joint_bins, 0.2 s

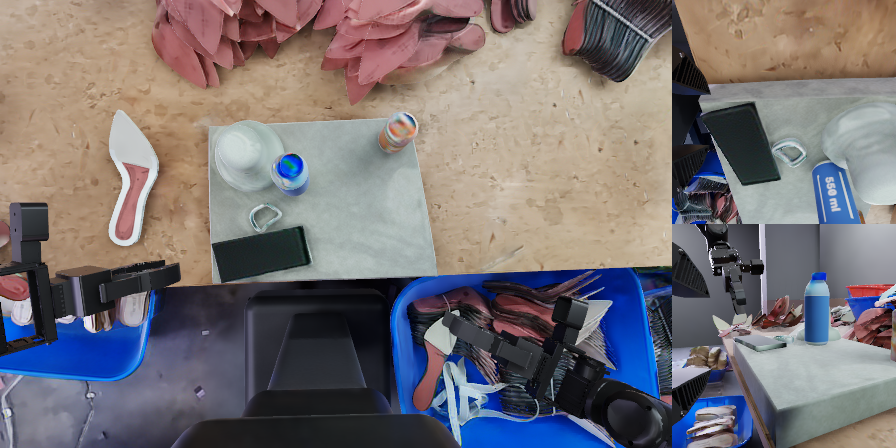R joints 145 -73 -71 -129 -112 3 57, 144 -229 126, 43 89 -13, -6 -12 -99, 59. L joints -4 127 -37 -139 134 23 -14, 240 236 140, 13 -63 -76, -4 -77 63, 42. Camera 300 -7 767, 2 -5 -100, -1 -100 5

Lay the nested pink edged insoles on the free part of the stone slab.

128 128 128 128 128 128 128 162 143 130 155 143 133 143 142 131
